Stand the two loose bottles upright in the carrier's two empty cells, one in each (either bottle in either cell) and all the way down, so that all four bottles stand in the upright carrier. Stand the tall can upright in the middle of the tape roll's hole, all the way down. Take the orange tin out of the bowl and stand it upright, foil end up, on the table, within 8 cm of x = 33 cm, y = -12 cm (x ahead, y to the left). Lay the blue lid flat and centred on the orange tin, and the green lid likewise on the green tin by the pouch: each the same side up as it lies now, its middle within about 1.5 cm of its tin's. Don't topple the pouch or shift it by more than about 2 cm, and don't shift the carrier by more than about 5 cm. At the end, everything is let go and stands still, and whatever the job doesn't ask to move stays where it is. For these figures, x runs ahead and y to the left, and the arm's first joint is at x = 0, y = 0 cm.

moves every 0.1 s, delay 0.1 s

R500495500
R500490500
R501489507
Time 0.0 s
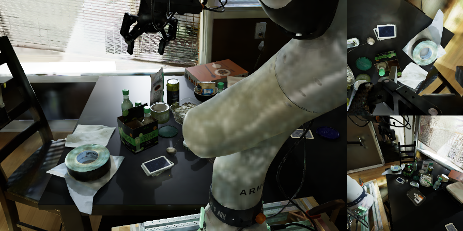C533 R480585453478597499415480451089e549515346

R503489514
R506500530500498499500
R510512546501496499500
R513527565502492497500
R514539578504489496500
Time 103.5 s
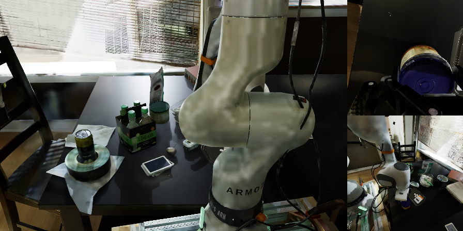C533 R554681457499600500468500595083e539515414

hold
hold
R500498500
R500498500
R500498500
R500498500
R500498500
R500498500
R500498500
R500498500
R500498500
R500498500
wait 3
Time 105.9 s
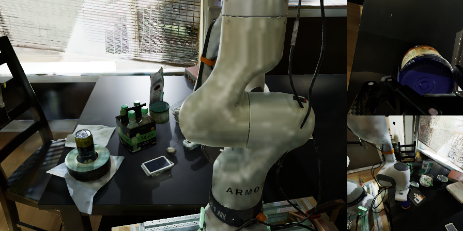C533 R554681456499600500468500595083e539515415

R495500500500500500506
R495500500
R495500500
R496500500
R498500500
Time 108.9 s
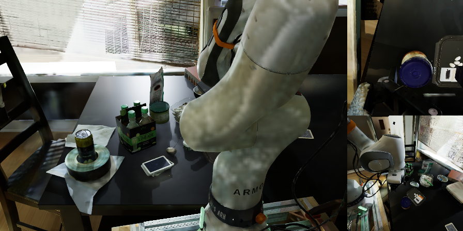C533 R544653453498600500468499595089e547508366

R506501503
R503500503
R501499503
R500498502
hold
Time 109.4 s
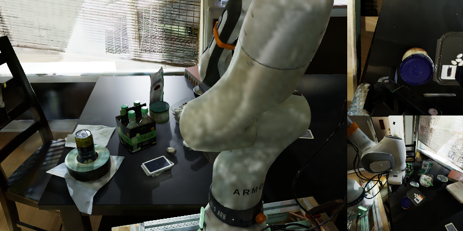C533 R546653454499600499468500595089e546508369

hold
hold
hold
hold
hold
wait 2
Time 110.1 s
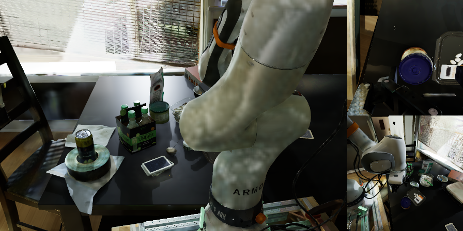C533 R546653454499600500467500594089e546508369

hold
hold
hold
hold
hold
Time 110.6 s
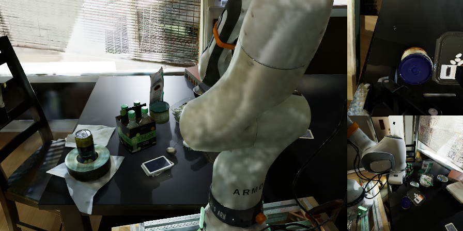C533 R546653454499600500467500594089e546508369

hold
hold
hold
hold
hold
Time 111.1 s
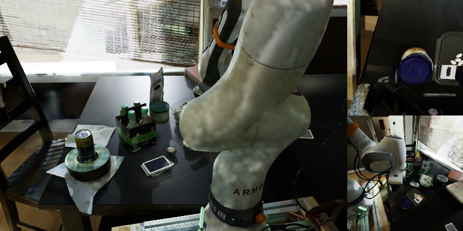C533 R546653454499600499467500594089e546508369

done
